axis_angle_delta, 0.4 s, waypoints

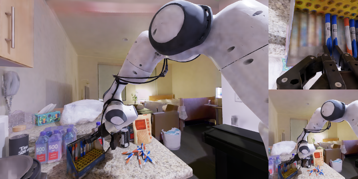R 730 107 126, 69 49 -53, -59 81 -2, 16. Camera 113 326 417, 70 -71 1, -71 -70 -2

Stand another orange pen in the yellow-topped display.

position: -10.2 -7.6 9.4; rotation: -0.31 0.94 0.12 17.8; gripper: 2.3
